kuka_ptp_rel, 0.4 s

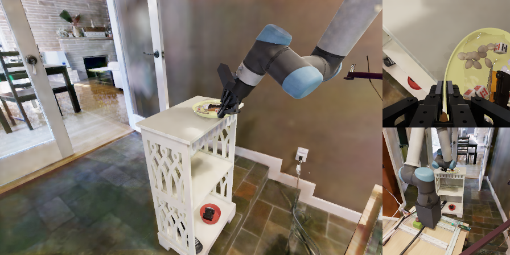R joints -186 -64 132 -190 -83 -66, 564 102 40, 53 7 -84, 75 -49 44, 4. Camera 148 585 278, 70 -57 -42, -64 -76 -4

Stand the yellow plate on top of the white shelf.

PTP_REL {A1 -0.06, A2 0.76, A3 -0.02, A4 -0.72, A5 0.03, A6 -0.05}
GRIP(0.0)
